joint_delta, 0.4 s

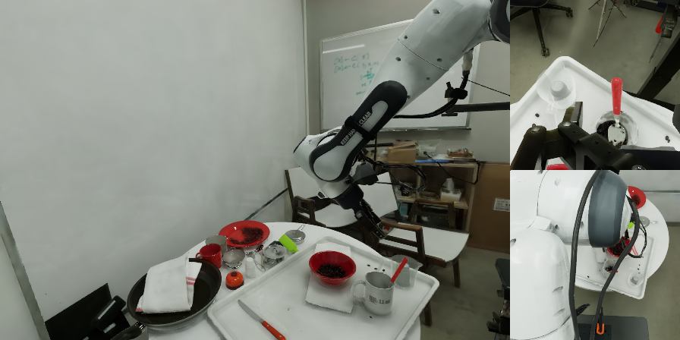R joints -2 37 -11 -102 -13 101 -21, 460 -171 263, -63 -20 -75, -28 96 -2, 83. Camera 385 552 639, 55 -79 -26, -83 -55 -7

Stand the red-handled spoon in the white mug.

R499489501481508516487501
